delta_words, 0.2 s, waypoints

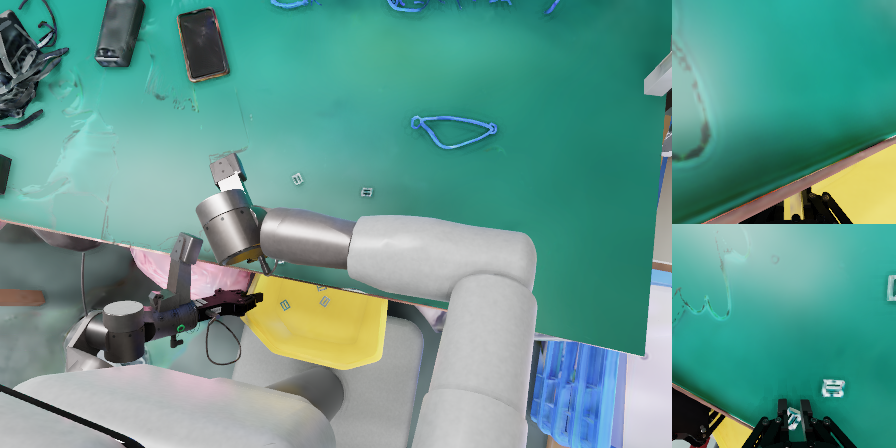R -208 861 152, -2 100 6, 92 0 38, 12. L -274 964 78, 63 73 26, 77 -55 -33, 14. Camera 873, -11 97 22, 99 12 0

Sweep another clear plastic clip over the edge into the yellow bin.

R right 13 down 1 near 31 tipaway 0 open 1 L right 0 close 14
